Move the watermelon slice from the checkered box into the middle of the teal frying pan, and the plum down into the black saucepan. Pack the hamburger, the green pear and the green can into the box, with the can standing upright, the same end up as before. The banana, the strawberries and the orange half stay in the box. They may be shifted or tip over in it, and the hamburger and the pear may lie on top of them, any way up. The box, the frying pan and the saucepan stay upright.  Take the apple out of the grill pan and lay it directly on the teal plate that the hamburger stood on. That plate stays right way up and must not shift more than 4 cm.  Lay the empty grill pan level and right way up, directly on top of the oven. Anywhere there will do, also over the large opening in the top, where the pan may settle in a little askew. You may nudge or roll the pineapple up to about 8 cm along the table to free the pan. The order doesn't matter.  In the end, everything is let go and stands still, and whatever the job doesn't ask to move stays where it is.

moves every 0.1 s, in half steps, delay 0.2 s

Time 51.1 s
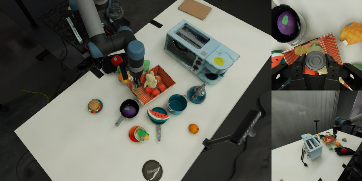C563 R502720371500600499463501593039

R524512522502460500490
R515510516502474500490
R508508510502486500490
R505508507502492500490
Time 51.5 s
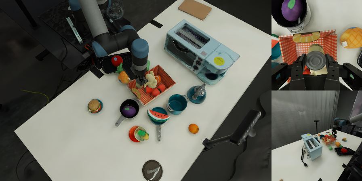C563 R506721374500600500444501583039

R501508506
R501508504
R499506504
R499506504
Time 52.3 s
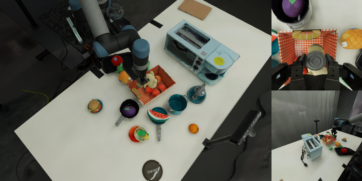C563 R506722375500600500441500581039

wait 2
R500510498
R500522498
R500534498
R498542498498500502490
R498546498
R498548498
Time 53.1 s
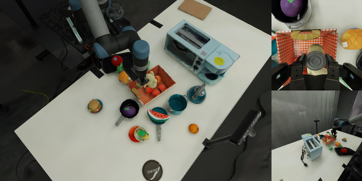C563 R506725375500600501441500581039

R498550498
R498550498
R500540498
R500540498
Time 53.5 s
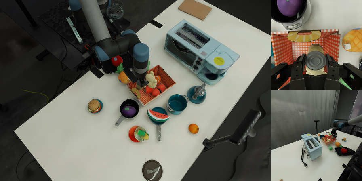C563 R506730375500600500441500581039

R500540498
R498544498
R498546498
R498548498
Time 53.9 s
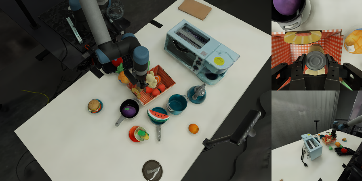C563 R506736375500600500441500581039

R498548498
R498548498
R498550498
R498550498
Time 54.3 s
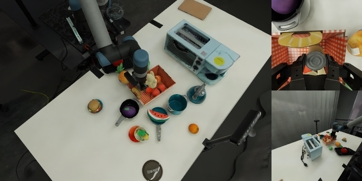C563 R506741375500600500441500581039

R498550498
R498542498
R498532498
R498522498
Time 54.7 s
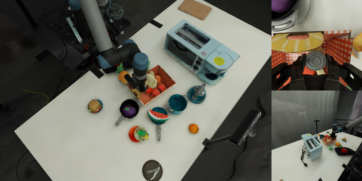C563 R506747375500600500441500581039

R498512498
R498508498500500500514
R498504498500500500514
R498502498500500500514
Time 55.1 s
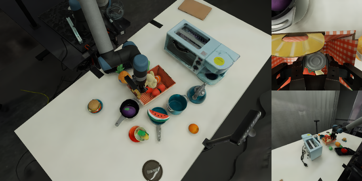C563 R506749375500600500441500581039

R498500498498500500514
R498500498498500500514
hold
hold
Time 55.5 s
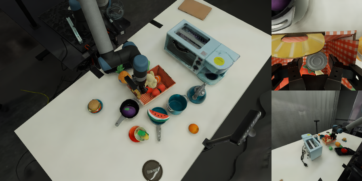C563 R506750375500600500441500581053

hold
hold
hold
hold
